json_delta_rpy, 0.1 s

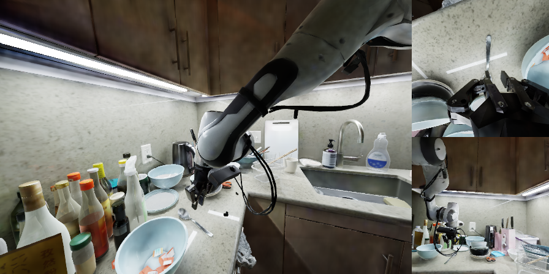R 642 171 252, 18 14 -97, -19 98 10, 31. Camera 260 403 572, 79 -59 -15, -60 -80 -5

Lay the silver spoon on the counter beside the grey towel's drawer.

{"arm": {"position": {"x": 1.8, "y": 0.6, "z": -3.5}, "rotation": {"roll": 0.0, "pitch": -0.2, "yaw": 0.0}, "grip": 0.36}}
